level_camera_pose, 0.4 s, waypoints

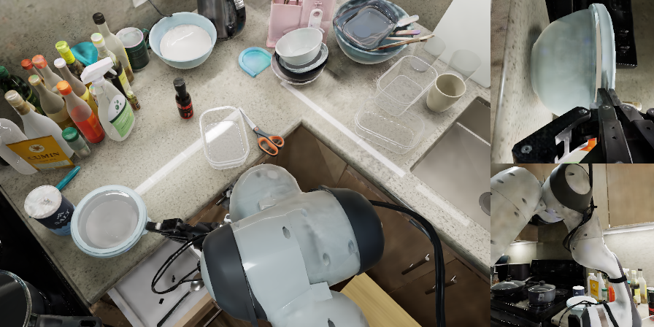R -232 910 302, -99 0 16, 0 -100 0, 4. Camera 1000, 0 88 47, 100 0 0
R442728325401500516500400500004

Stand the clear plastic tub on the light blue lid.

R444727325401500516500400500016
